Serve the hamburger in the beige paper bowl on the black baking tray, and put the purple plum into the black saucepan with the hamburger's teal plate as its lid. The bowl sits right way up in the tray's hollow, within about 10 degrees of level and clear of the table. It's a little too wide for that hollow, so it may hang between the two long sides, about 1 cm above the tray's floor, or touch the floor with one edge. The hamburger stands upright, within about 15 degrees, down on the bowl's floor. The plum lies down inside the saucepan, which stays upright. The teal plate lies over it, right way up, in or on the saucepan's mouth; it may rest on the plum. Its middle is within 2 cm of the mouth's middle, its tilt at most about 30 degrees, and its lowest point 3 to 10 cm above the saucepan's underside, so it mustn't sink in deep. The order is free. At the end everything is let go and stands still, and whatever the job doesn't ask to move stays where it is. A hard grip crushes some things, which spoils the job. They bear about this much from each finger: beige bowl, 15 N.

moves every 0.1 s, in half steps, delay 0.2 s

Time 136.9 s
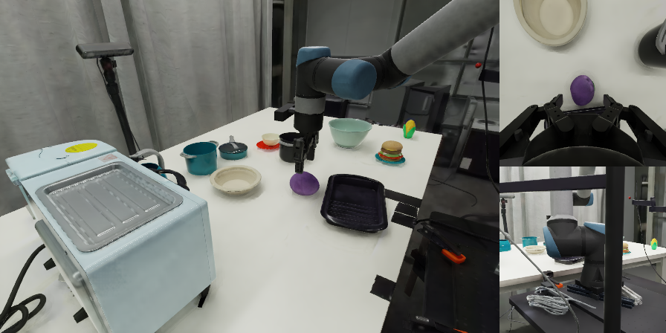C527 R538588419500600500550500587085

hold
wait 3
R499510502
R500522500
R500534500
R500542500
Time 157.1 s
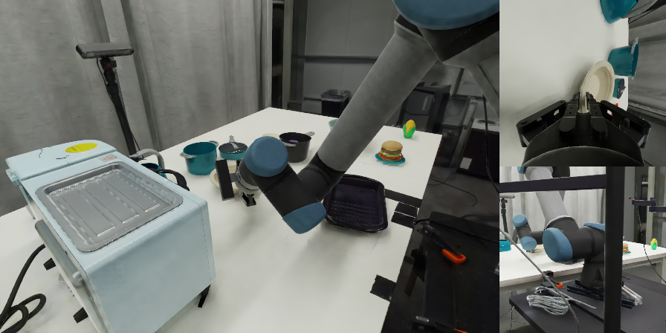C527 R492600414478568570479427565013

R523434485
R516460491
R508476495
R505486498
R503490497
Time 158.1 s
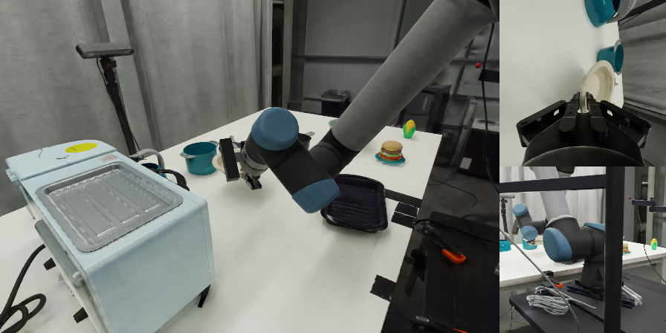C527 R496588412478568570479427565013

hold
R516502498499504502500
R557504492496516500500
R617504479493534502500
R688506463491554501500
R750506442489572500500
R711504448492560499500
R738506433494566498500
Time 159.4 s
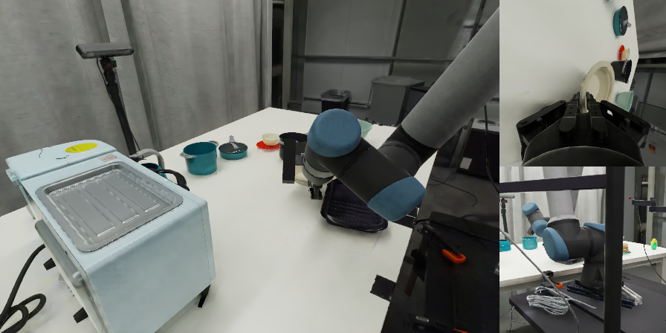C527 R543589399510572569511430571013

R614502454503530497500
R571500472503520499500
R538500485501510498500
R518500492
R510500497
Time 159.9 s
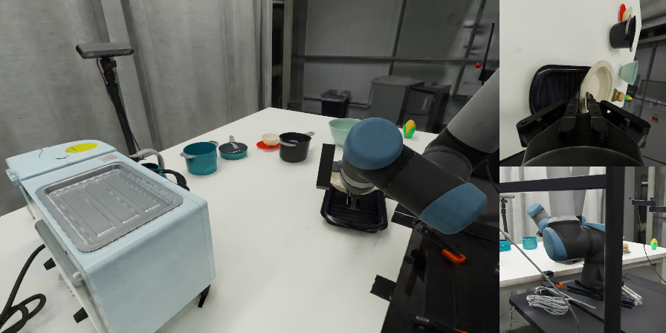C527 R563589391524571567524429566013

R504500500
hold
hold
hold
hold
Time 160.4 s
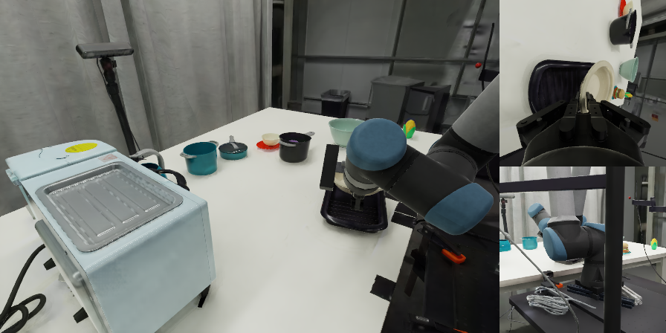C527 R565589390525570566525429566013

R499512502
R499524502
R500536500
R500544500
R502548501
R502548501
R502540501
R501534498
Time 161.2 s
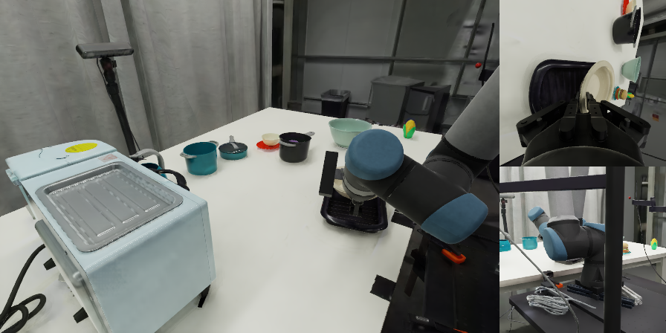C527 R565594391525570567525429566013

R501524498499500502511
R501516498499500502511
R501510498499500502511
R498508499500500500511
R498506499500500500505
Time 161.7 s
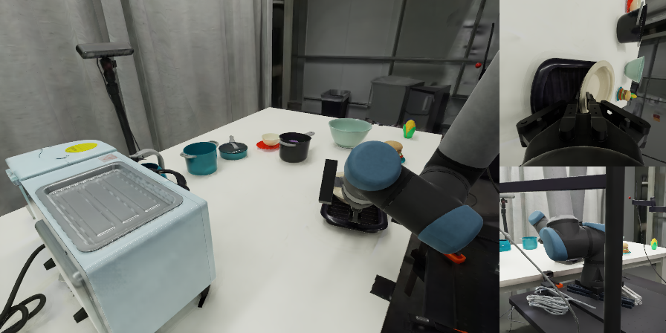C527 R566598391525570567525429566016

R498504499
hold
hold
hold
hold
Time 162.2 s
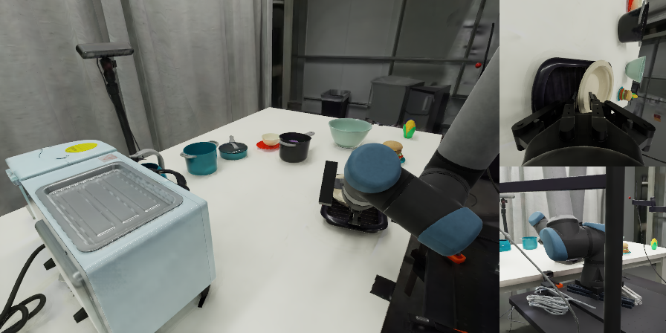C527 R566599390525570567525429566024

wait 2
R489474472
R480450445
R488426459500500500540
R499410480500500500540
R512400507500500500540
R522396528500500500540
R520420527500500500540
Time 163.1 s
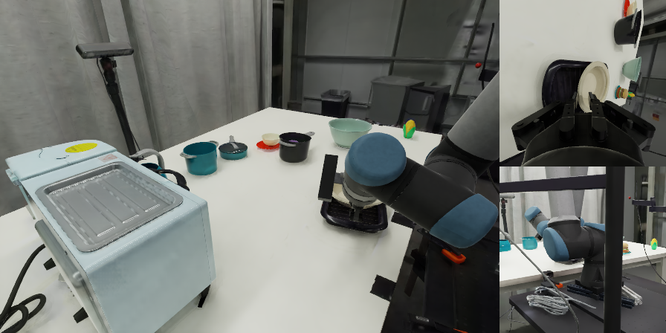C527 R564592386525570566525429566028

R516444521500500500539
R510468512500500500525
R506484507499500502521
R503492503499500502516
R501496503499500502506
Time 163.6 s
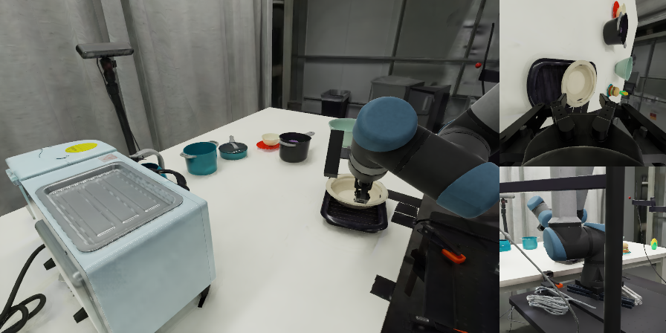C527 R566581389526570567525429566074

hold
hold
hold
hold
hold
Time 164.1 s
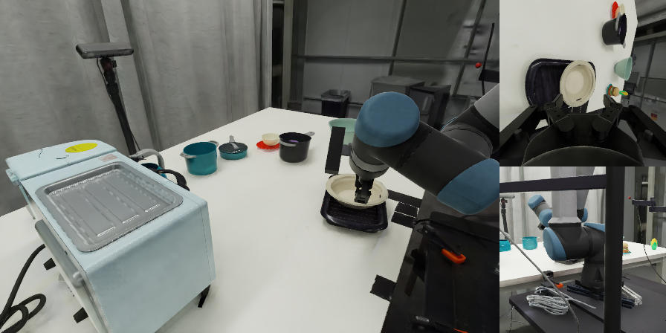C527 R567580390525571566525429566085

R502502507501504503500
R504504527502516511500
R513506561506532524500
R523510601508554540500
R541512644513574556500
R563516683518592569500
R590518712523608580500
R620518735530618584500
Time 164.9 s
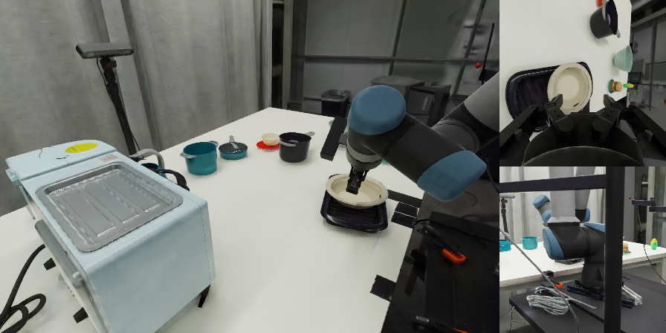C527 R569581400527572563548433556085

R602516685524594567500
R627516688528596566500
R651516687530598567500
R679516691534602569500
R648514649529582554500
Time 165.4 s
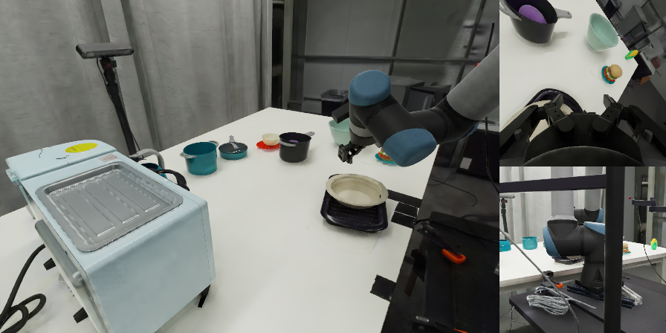C527 R584583431531576557589456510085

R657514637529578552500
R655512620528572545500
R646512605525566540500
R622510583522552532500
R584508554515536523500
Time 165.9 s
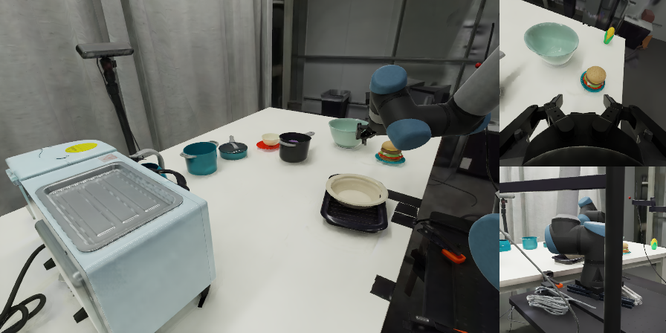C527 R607585454533577555592486464085

R552506533508522514500
R526506516503510508500
R512504509501506503500
R505504504
R502504501
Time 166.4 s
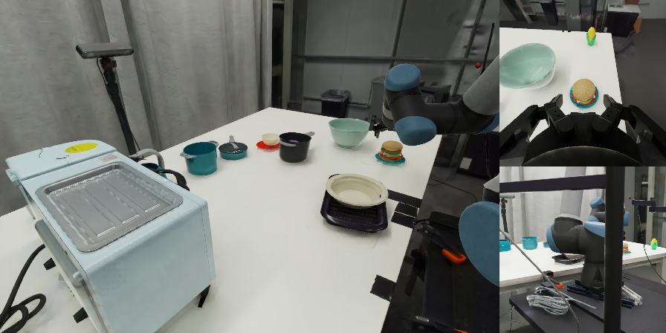C527 R620585462534577555585500447085

R502504501
hold
hold
hold
hold
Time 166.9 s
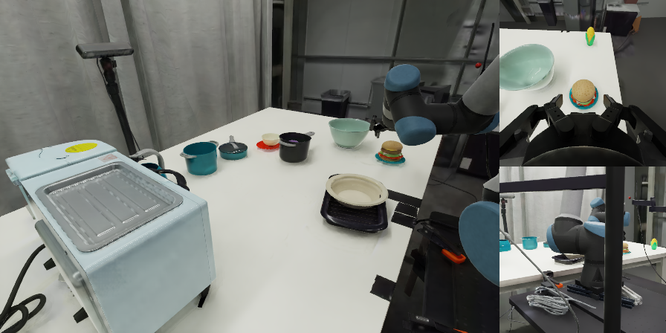C527 R620586463535577554584500446085

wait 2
R502510505
R506518511
R511528517
R513534522
R517536524
R514530520
R514530520
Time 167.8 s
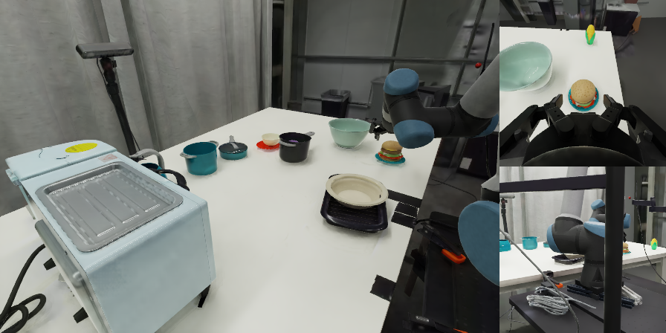C527 R621589464535577554584500446085

R514532520
R515534523
R517536524
R516538525
R514530520
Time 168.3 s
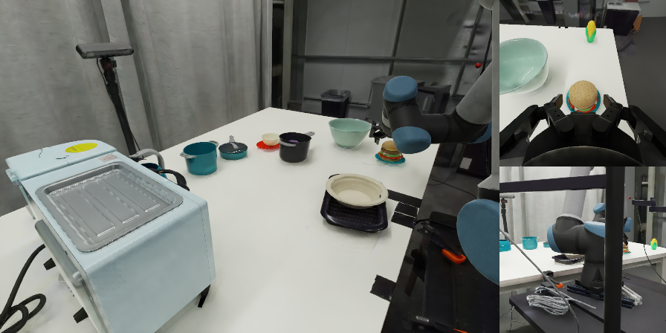C527 R624594467535577554584500446085

R511524517
R508518514
R505512508502500501460
R504508506502500501460
R503504503502500501460
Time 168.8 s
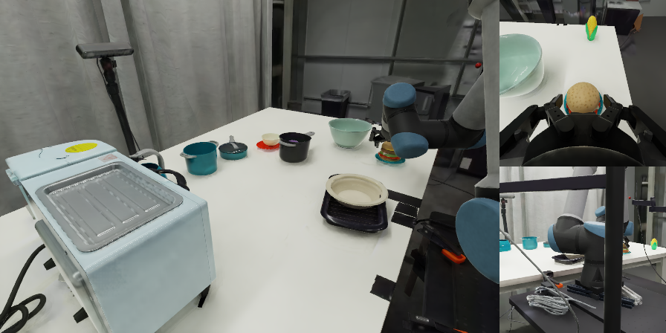C527 R625598470535577554584500446085

hold
R501500503500498500460
R499500502499498502460
R500500500499500502460
R500500500499500502460
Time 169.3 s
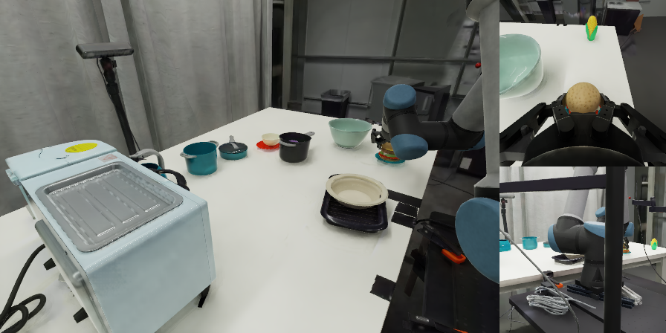C527 R626599470535576555584500446066

hold
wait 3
R498480495
R495460492
R488436480
R481416471
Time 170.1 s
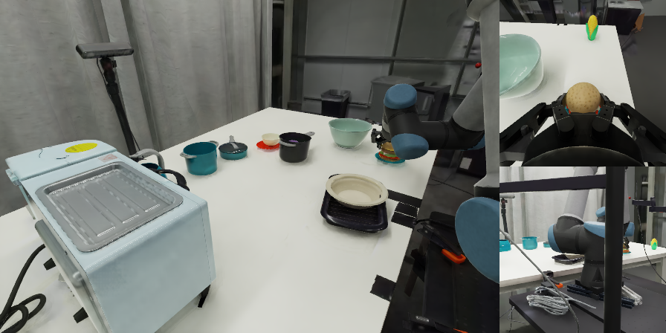C527 R626599471534577554584500446066

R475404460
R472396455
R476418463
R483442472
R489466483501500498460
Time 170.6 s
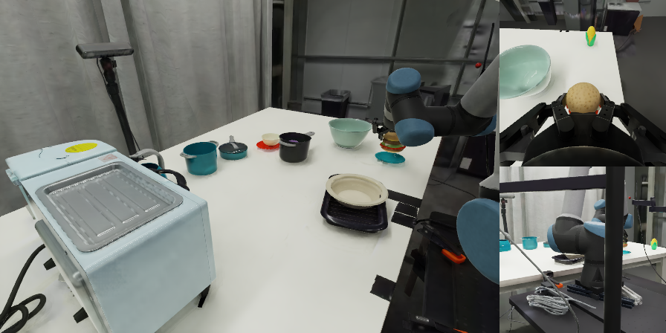C527 R623587467534577554584501446063

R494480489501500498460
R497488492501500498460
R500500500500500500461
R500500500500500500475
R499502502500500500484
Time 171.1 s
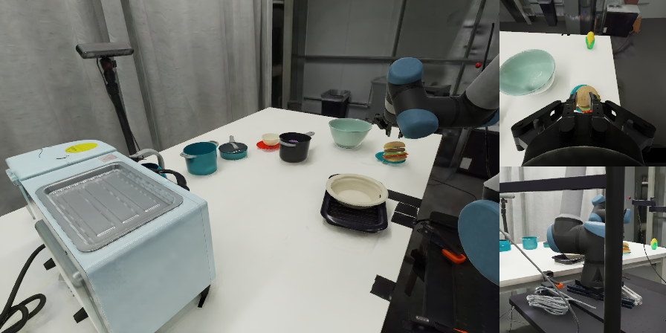C527 R622582464534577554584500447021

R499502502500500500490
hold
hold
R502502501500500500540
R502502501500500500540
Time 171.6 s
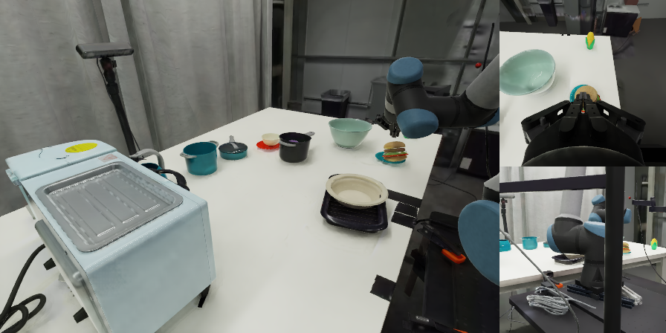C527 R622582464534577554585500447001

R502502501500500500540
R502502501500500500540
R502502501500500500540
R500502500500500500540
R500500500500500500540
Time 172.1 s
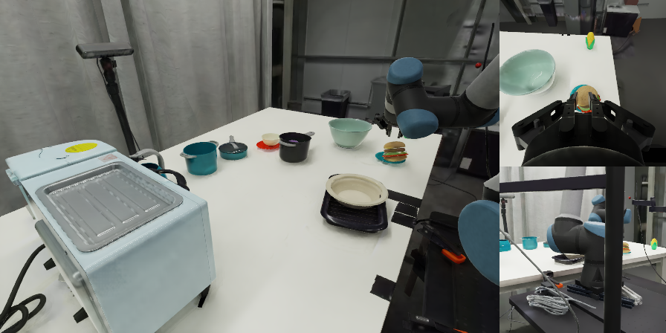C527 R622582464534577554585500447030

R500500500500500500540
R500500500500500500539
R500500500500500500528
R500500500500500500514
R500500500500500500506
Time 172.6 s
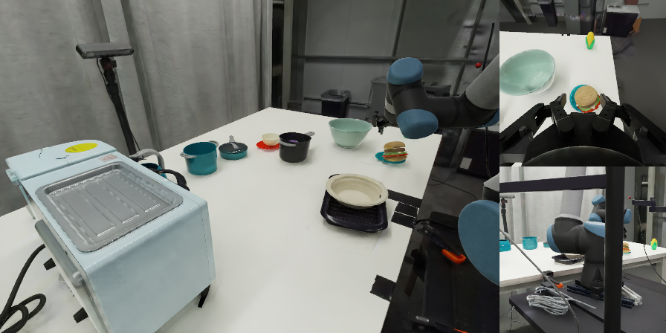C527 R622582464534577554585500447075

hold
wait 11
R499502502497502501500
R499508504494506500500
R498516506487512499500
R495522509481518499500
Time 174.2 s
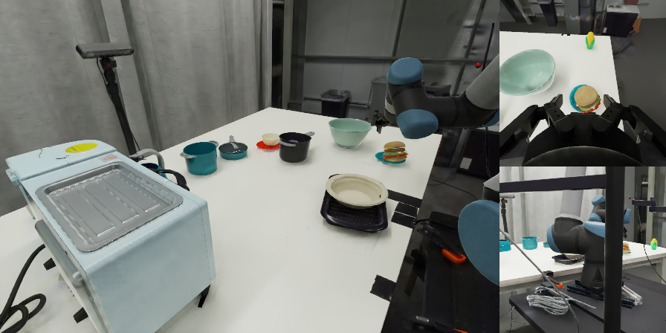C527 R622582464534577554584500446085

R493528508474526496500
R490528509468530494500
R489524506465534491500
R488516504465536486500
R485508499466534483500
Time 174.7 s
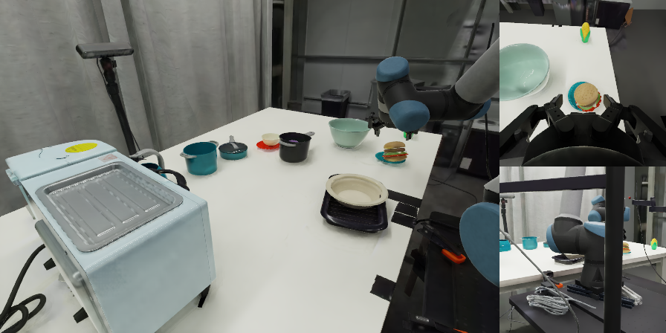C527 R621586466540582542578493438085

R486498497467532479500
R485492494472528478500
R487488495477522481500
R489486496484516485500
R493490497489510489500
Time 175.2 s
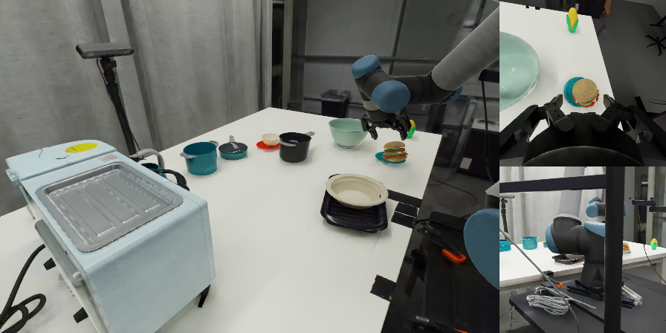C527 R620587466552583519565475428085

R494492498494504493500
R496496499
hold
hold
hold
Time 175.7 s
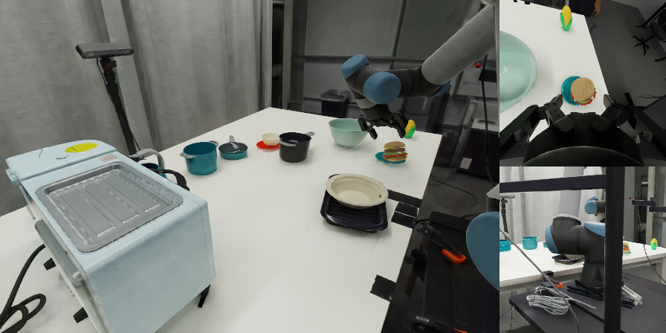C527 R619586465557581511560468427085

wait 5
R507510503
R516520504
R522528504
R526536504
R529540503498502499500
R523534500
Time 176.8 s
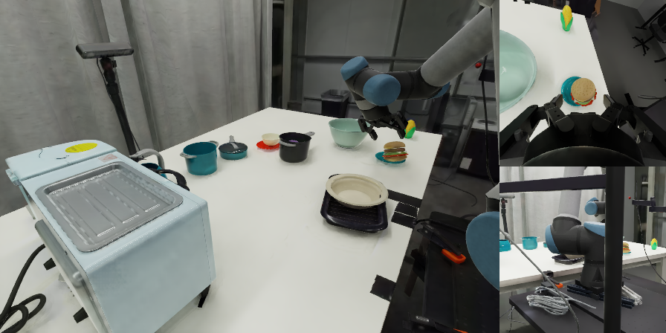C527 R619587466558581511560468427085

R523534500
R526534499
R528538500496500500500
R530540501
R532542501
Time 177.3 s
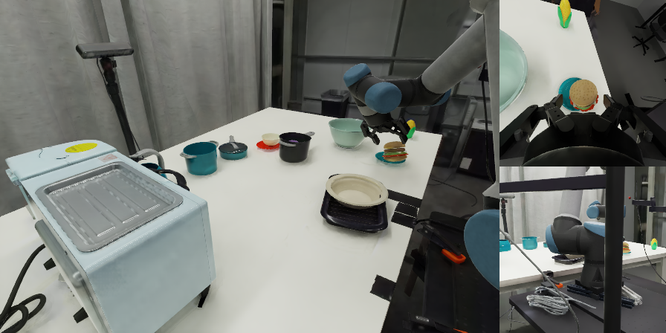C527 R623592466558581511559467427085

R525534501
R522528500
R515522499
R511516498500500500460
R508512497500500500460
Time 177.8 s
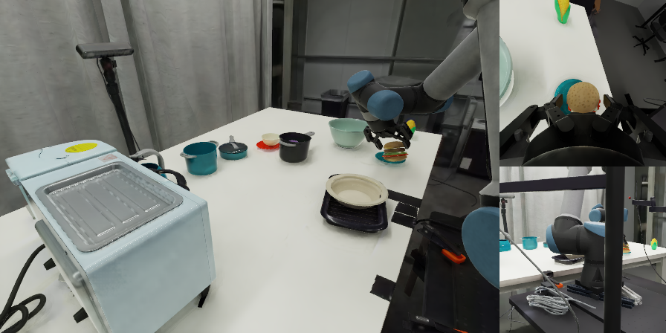C527 R627597467558581510560466427085

R506508496500500500460
R503506497
R503504497498500499460
R502502494498500499460
R502500494498500499460
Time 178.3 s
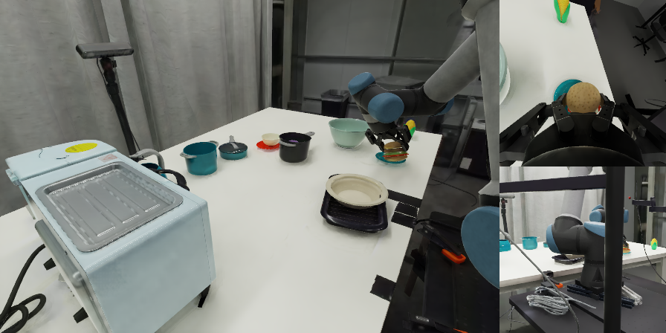C527 R627598467558581510560466427065

R502500494498500499460
R501500496
R501500496
R500500496
hold
R497480497
R493460495
R484424481
R474394467
R467370453
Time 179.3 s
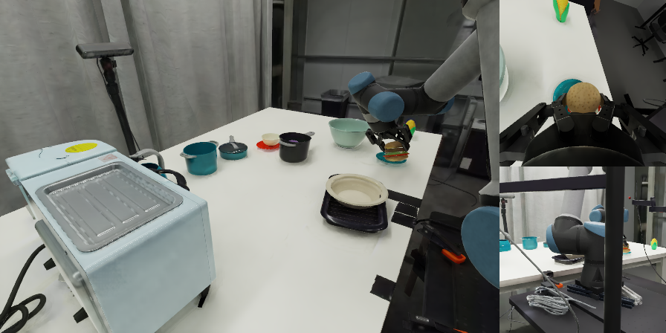C527 R627597466558581509559465428066

R459358444
R469388454
R477420465
R486452480
R494472489
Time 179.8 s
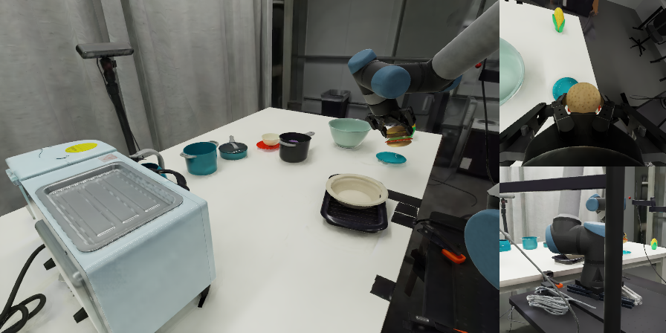C527 R623580460558581509559465428065

R496484494
R499490497
R498492499
R500496500
hold
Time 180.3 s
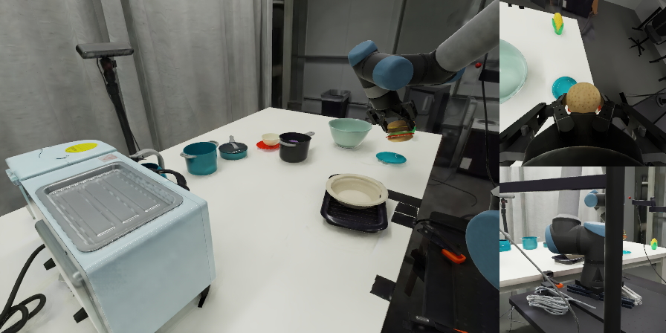C527 R622576458558581509559465428065

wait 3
R478504491504498501490
R423512462512490502490
R351524413522480504490
R283534352533468508490
R312528366529472507490
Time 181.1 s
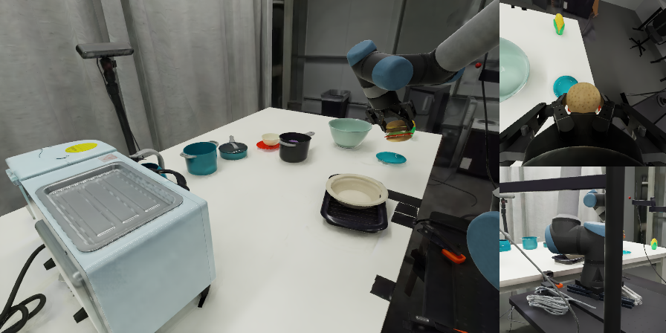C527 R619576457558581512561467428065

R289532318536466512490
R349524358528474511490
R340526314533468515490
R348528287533466519490
R384522323528472517490
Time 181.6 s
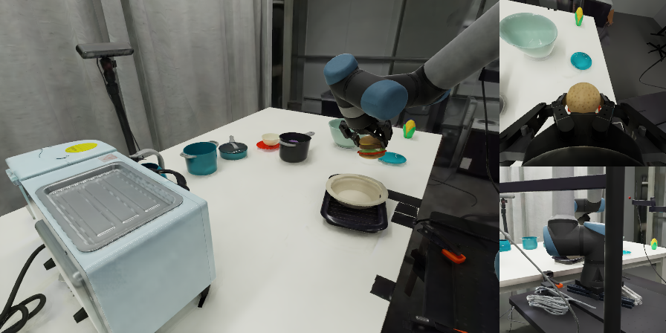C527 R589581435551579533572481434065

R402520321525472518490
R431516356520478516490
R456510397513484511490
R473506436508490507490
R486502465505494504490
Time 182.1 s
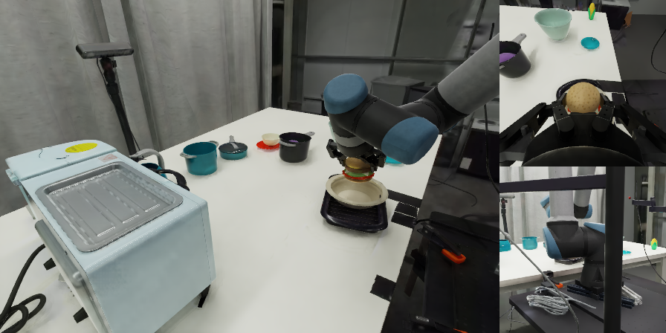C527 R572584409538577551582497444065

R493502484
R497500492
hold
hold
hold
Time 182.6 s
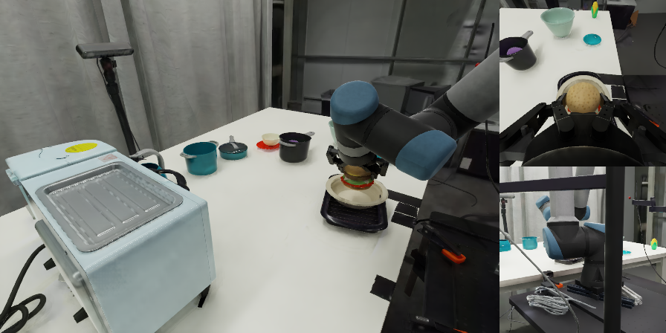C527 R569584403534577554584500446065

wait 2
R502512505
R505522508
R508534512
R509542514
R509548514
R509550514
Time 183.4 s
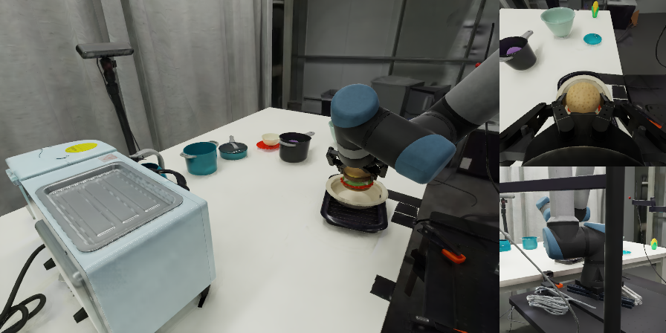C527 R570586403534576555585501447065

R511552515
R510548512
R509540510
R508532507
R505522504498500499520
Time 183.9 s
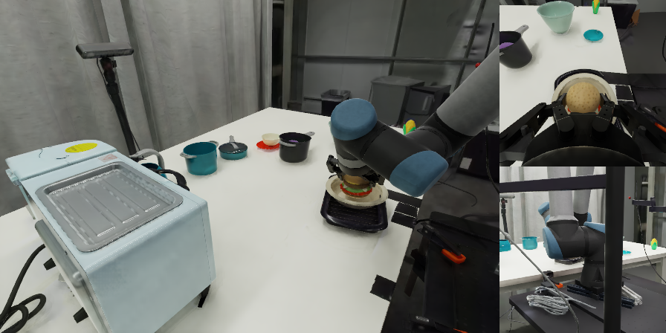C527 R571593405534576555585501447065

R503516503498500499520
R502512501498500499520
R502508501498500499520
R502508501498500499520
R502506501498500499506
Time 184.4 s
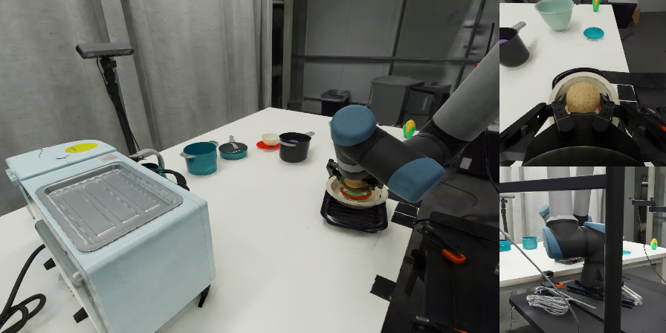C527 R571595406534576555585501447072

R502506501
hold
hold
hold
hold
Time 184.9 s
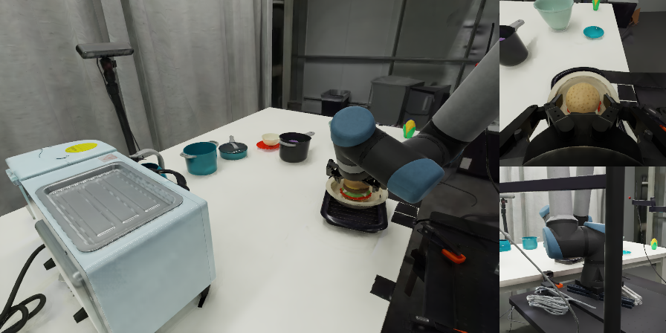C527 R572596406534577554585500447085

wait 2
R491458486
R484418475
R491394486500500500460
R501384503502500501460
R513384522502500501460
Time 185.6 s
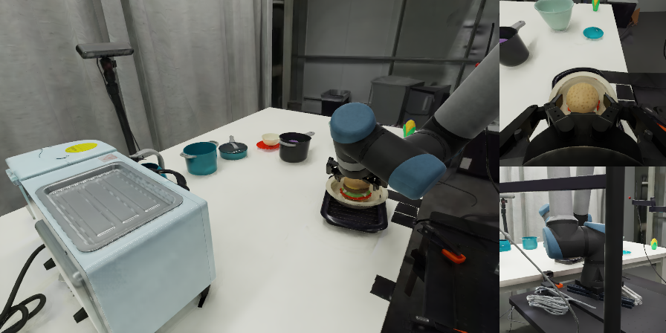C527 R571593405534577554585500447085

R523386535
R520414531500500500460
R515440523500500500465
R508464514500500500479
R504480506500500500483
